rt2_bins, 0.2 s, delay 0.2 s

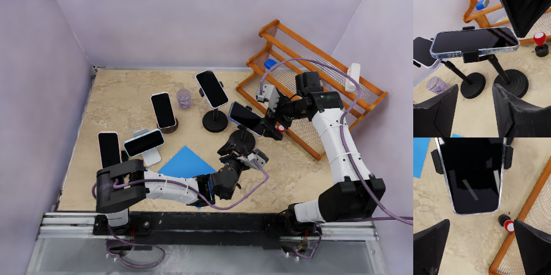R 306 -207 225, 32 57 -76, 92 -38 10, 89. L 232 -99 206, 92 -40 -2, -35 -79 -50, 45. Camera -152 11 957, 48 -1 -88, 0 -100 1

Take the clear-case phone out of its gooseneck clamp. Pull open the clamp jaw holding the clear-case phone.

0 129 131 123 128 133 130 0 136 125 128 128 127 132 128
